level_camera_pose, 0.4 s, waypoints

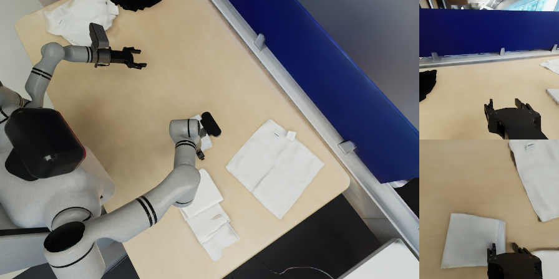R -45 1049 272, 6 100 4, 53 0 -85, 50. L -286 928 641, 73 59 34, 41 2 -91, 64. Camera 1069, 0 96 30, 100 0 0
R489762318506600504553500415050 L429732410573559534541502409064

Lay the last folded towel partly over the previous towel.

R489763317506600504553500415000
